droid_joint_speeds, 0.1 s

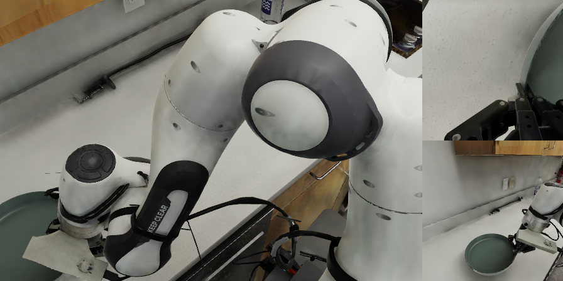R joints -21 20 36 -142 -32 172 106, 497 208 271, 23 19 -96, 85 44 29, 3. Camera 41 302 1113, 42 -46 -78, -74 -67 0

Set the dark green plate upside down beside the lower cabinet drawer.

[-1.11, 0.18, 1.01, 0.13, 0.80, -0.69, -0.49, 1.00]
